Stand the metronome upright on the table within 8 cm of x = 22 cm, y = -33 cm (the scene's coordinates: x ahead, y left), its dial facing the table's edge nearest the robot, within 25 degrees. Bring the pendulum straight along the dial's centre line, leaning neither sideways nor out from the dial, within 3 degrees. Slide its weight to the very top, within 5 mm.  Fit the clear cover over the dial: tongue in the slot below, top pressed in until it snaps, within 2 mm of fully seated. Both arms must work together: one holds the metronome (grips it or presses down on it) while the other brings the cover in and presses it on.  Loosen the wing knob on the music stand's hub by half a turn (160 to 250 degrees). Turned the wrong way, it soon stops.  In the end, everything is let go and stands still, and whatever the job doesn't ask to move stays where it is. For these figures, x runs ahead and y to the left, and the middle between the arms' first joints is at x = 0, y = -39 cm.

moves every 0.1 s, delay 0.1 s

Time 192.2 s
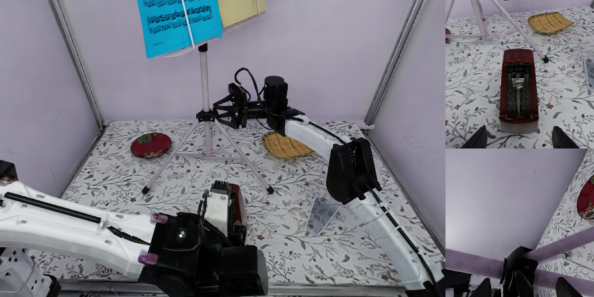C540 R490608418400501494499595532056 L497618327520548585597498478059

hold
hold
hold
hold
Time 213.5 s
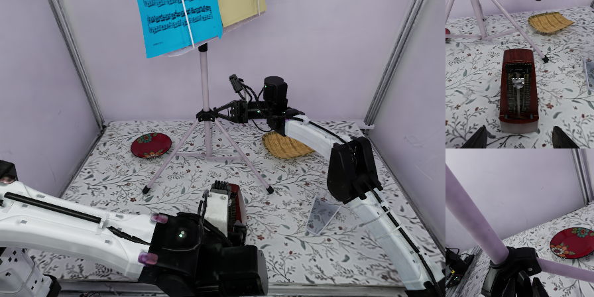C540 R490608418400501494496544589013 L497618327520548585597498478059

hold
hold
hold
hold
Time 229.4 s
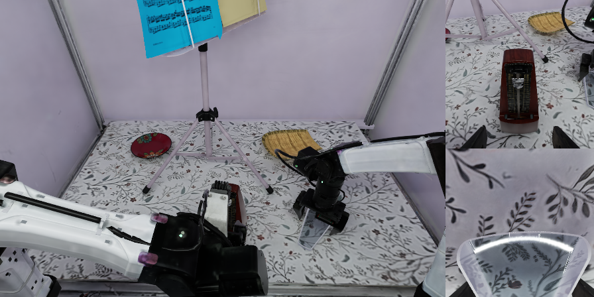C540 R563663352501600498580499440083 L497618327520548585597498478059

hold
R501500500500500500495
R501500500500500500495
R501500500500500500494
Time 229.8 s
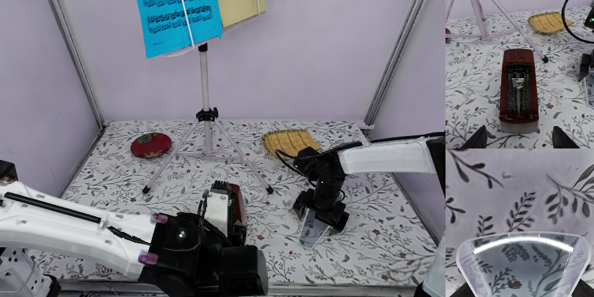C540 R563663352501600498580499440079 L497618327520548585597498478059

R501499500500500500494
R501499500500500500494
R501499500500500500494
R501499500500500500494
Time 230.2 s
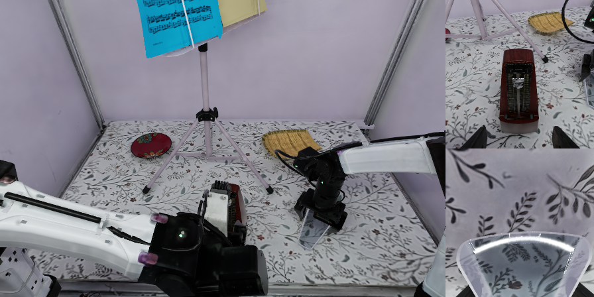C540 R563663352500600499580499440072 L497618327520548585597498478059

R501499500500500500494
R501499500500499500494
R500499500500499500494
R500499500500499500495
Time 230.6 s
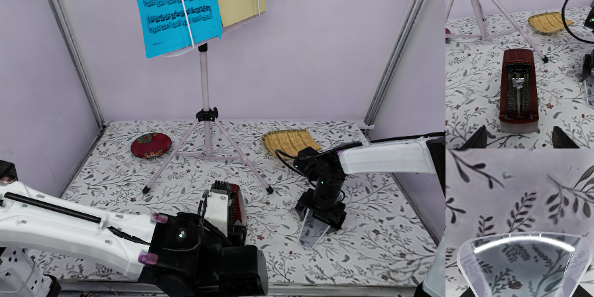C540 R563663352500600499580499440069 L497618327520548585597498478059

R500499500500499500507
R497485497498499505500
R493471494496499510500
R489458492494499514500
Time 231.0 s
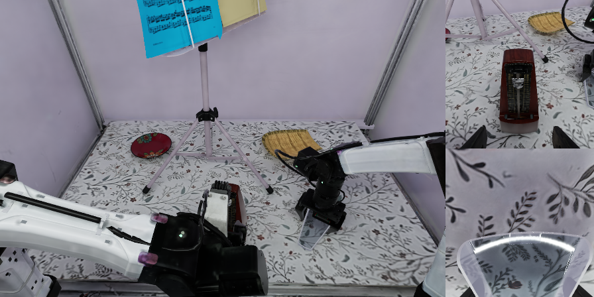C540 R563662351499600496581499441069 L497618327520548585597498478059

R482449491493500520500 L504495498506506500500
R477448488492500524500 L508491496511512500500
R473453481489499526500 L512486495517517500500
R470456478487499527500 L517475495520519497500
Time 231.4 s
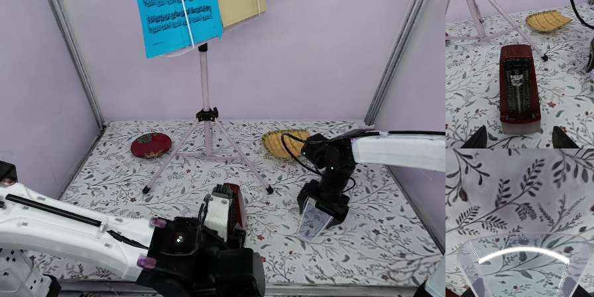C540 R558650348481598491579510440069 L497621327524545586595505471059

R468456479487499528500 L523467492522521495505
R467454480487499529500 L525465491522521494505
R467452480488499530500 L525465491522521495506
R466450480488499531500 L525463490522521494500
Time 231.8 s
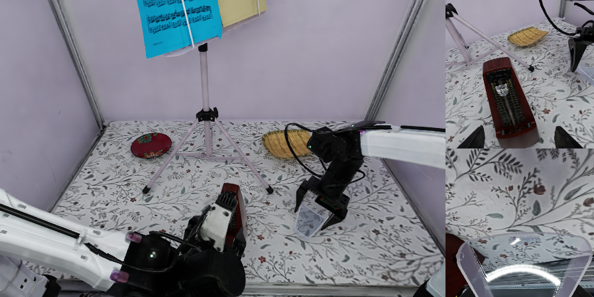C540 R551642343463590480577518439069 L500618326540532586588511455064

R465450480488500531500 L525462489522522494500
R465449481488500532500 L525461488521524493500
R465447482488500532500 L525461487521525493500
R465446481488500532500 L525460485521526493500
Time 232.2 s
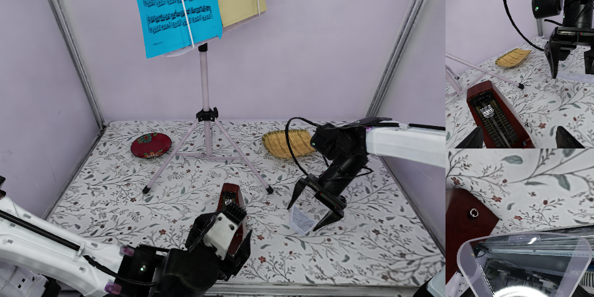C540 R542632337440574469570530436069 L506614324558515580576525440066

R465445480488500532500 L523460487521526493506
R465444480488500533500 L521463488521525493506
R473456484490500526500 L517470489516520494500
R475460485490500524500 L516473488516519494500
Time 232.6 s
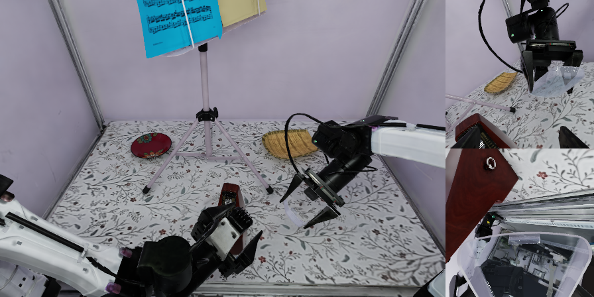C540 R534621332425554463562539432069 L511607322572502569565534432071

R477463487491500523500 L515477487515519495500
R477463487491500522500 L514482488514518496500
R482467490494499519500 L511487490511515497500
R484468493495499518500 L511488489510514497500
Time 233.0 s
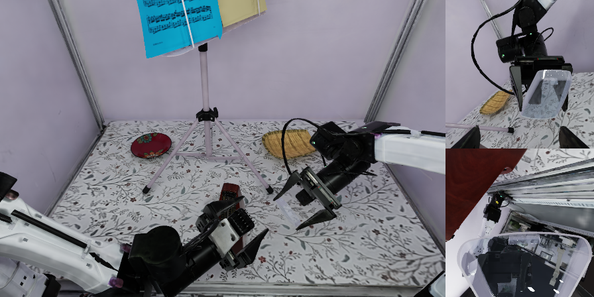C540 R529615328418541461555542428069 L514603321580494560557541428071

R486471494495499516500 L509489489509513497500
R487473493495499516500 L508491490508512497500
R488472493496498515500 L507492491507511497500
R489472493496498515500 L507492491507510497500
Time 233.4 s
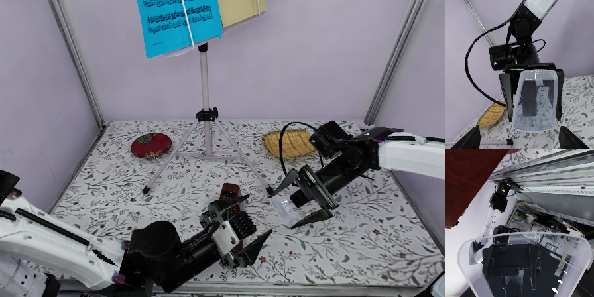C540 R526612327414533461551544426069 L515601320584491553551545427071

R490473494497497514500 L506492492507510497500
R491475493497497513500 L506492492506509497500
R492475493497497513500 L505492493506509497500
R494478494498497511500 L504493493505508497500
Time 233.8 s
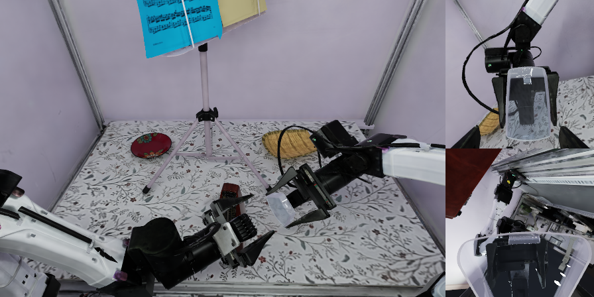C540 R524610327412526461547544424069 L516601319587489549547549427071

R496479495499496510500 L504494493504507497500
R496480496500496508500 L503495494503506497500
R498483495500496507500 L502495494502505497500
R498484495500496507500 L502495495502504497500
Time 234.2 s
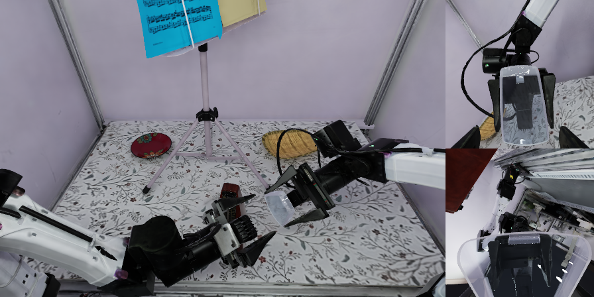C540 R524609326411524461546544423069 L517600319588488546545550426071

R498484495501496507500 L501496496501503497500
R498486496501496506500 L501497497501502498500
R499489497501497505500 L500498499
R500492498501499503500
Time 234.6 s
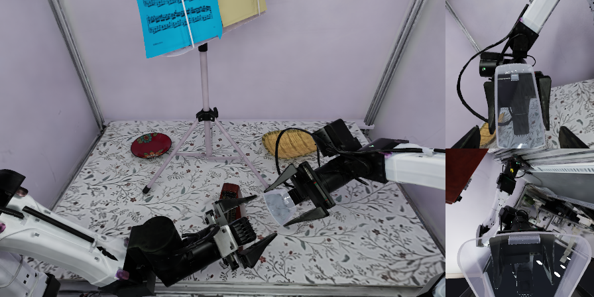C540 R523606325411520458546546424069 L517599318589486543544550425071

R500494500
R500496501
hold
R499502502
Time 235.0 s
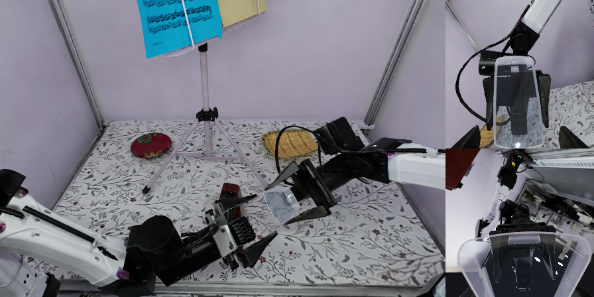C540 R523604325411518458545548425069 L517599318589485543544550425071

R499502502
R499502502
R499502501
R499502501
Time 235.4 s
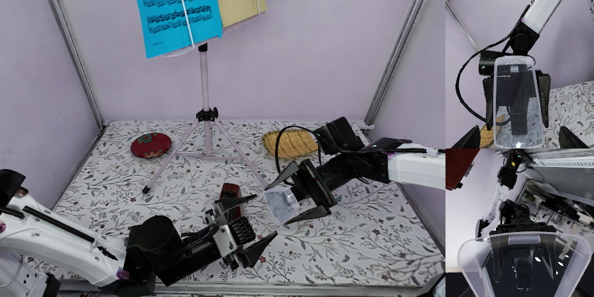C540 R523604325411518458545548425069 L517599318589485543544550425071

R499502501
R500502501
R500502501
R500502501
R500502501
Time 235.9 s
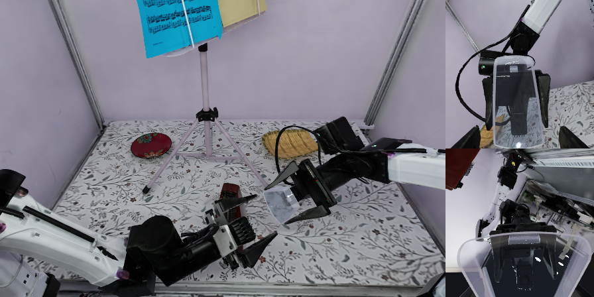C540 R523604325411518458545548425069 L517599318589485543544550425071

R500502501
R500502501
R500502501
hold
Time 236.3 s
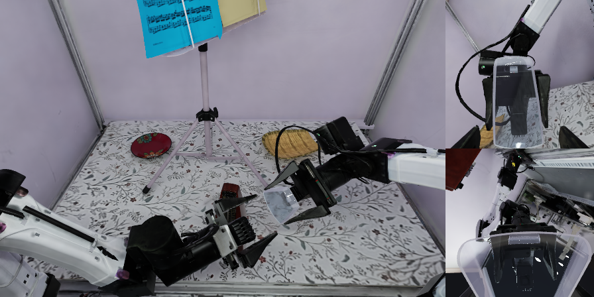C540 R523604325411518458545548425069 L517599318589485543544550425071

hold
hold
hold
hold
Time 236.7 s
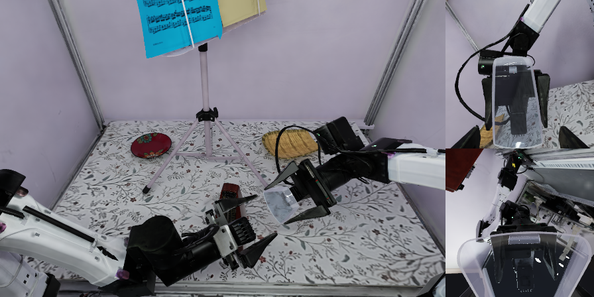C540 R523604325411519458545548425069 L517599318589485543544550425071

hold
hold
hold
hold
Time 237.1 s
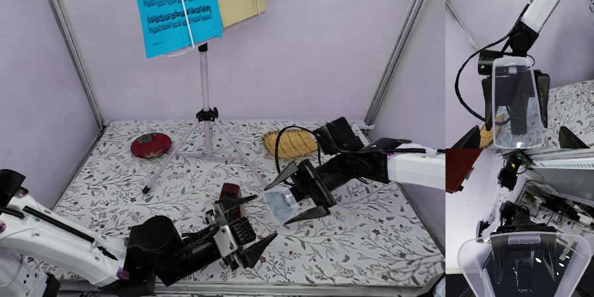C540 R523605325411519458545547424069 L517599318589486543544550425071

hold
hold
hold
hold
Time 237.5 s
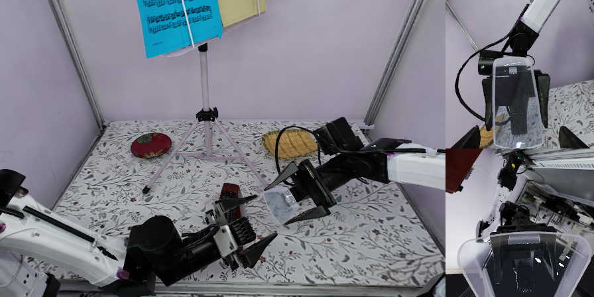C540 R523605325411519458545547424069 L517599318589486543544550425071

hold
hold
hold
hold
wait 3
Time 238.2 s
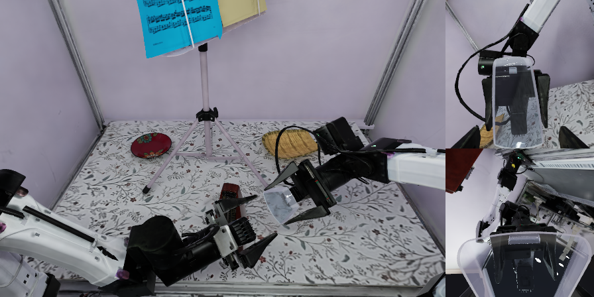C540 R523605325411519458545547424069 L517599318589486543544550425071

hold
hold
hold
hold
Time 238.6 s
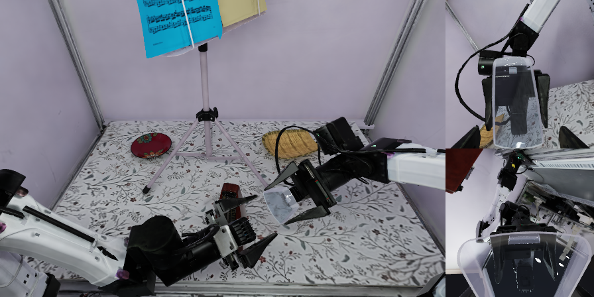C540 R523605325411519458545547424069 L517599318589486543544550425071

hold
hold
hold
hold
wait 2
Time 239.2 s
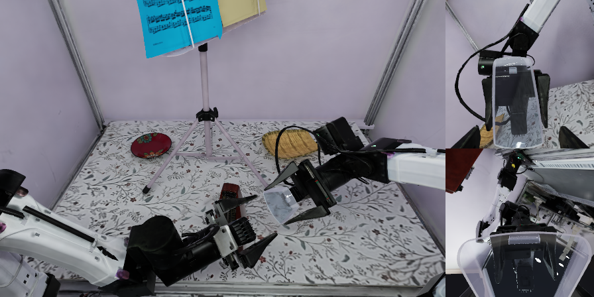C540 R523605325411519458545547424069 L517599318589486543544550425071

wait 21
L507496503499500499500
L512494506
L517491508498499498500
L516493508
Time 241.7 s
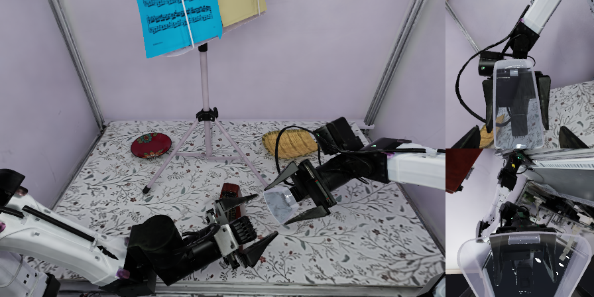C540 R523605325411519458545547424069 L519597318589484543545549426071

L516500507497499500496
L514504507497500501500
L515502508497500500500
L515501508497499500500
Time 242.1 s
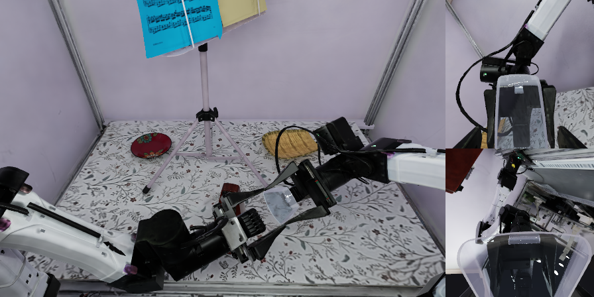C540 R523605325411519458545547424069 L521595319588483544546549426069

L514501507497499500500
L514501506497500500500
L513502506497500500500
L511503506497500500500
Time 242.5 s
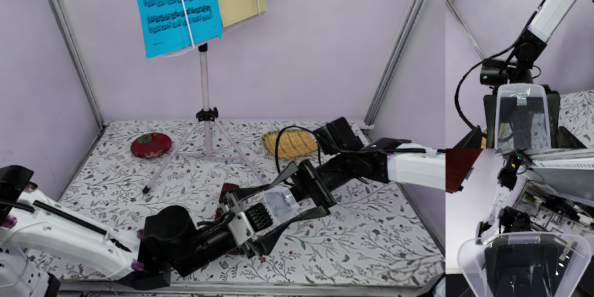C540 R523605325411519458545547424069 L524594320588483545547548426068

L509505505497500501500
L507505504497500501495
L507504504497500500495
L507503504498500500494
